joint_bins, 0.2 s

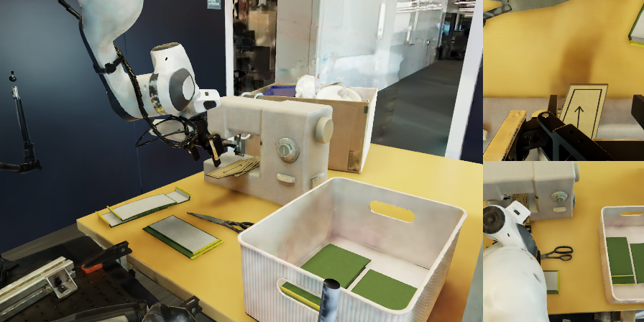R joints 14 31 5 -115 -22 166 27, 653 234 143, 37 7 -93, -19 98 0, 75. Camera 73 -566 493, 63 70 -33, 75 -66 0

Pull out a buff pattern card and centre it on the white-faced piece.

130 136 126 134 128 130 128 218
